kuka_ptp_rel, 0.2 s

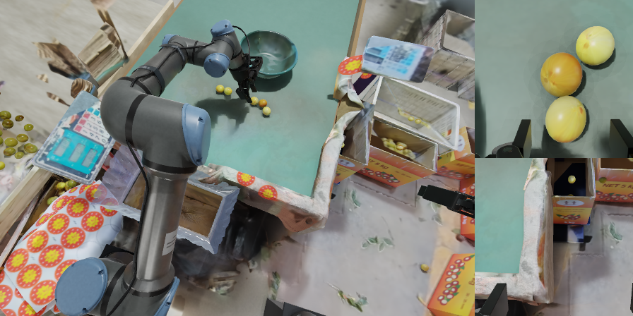R joints -73 -54 -111 -76 82 16, 377 -367 826, 49 1 -87, -3 -100 -2, 87. L joints -87 -144 -57 -73 60 98, 804 86 438, -4 -50 -87, -100 7 1, 58. Camera 146 36 1240, 40 3 -91, 28 -95 9

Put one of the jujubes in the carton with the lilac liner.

R: GRIP(87.5)
L: PTP_REL {A1 -0.20, A2 -0.42, A3 -0.12, A4 0.63, A5 -0.01, A6 -0.23}
